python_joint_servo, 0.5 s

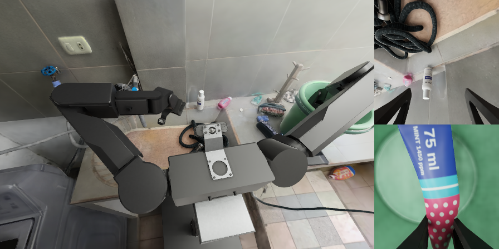R joints 41 123 28 -71 32 -12 -51, 389 -652 97, -10 4 -99, 48 87 -1, 28. L joints 105 -36 -98 129 -69 -56 52, 491 79 218, 34 -25 -91, 57 82 0, 74. Torso joints 12. Base. Camera -13 107 781, 58 -10 -81, -18 -98 0
right.servo_j([0.722, 2.151, 0.497, -1.234, 0.564, -0.210, -0.883])
right.gripper.move(0.028)
left.servo_j([1.838, -0.623, -1.708, 2.256, -1.199, -0.983, 0.909])
left.gripper.move(0.074)
torso.move(0.012)
base.move(0.000, 0.000, 0.000)

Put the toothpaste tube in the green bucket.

right.servo_j([0.954, 2.090, 0.339, -1.214, 0.587, -0.189, -0.752])
right.gripper.move(0.000)
